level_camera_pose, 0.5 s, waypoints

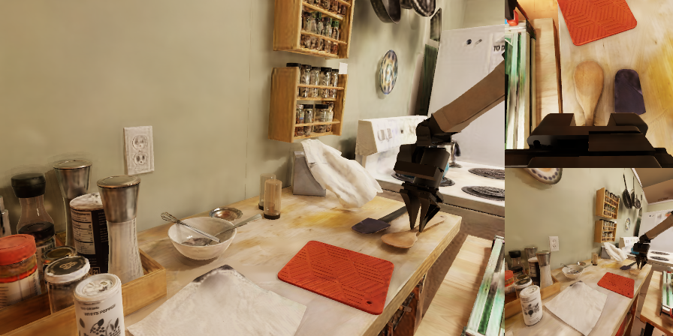R 434 316 721, -37 87 -32, -63 2 78, 16. Camera 336, 1 23 97, 100 -3 0
R609579430463587468437502578016

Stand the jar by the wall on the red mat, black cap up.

R609577430464588468437503578033
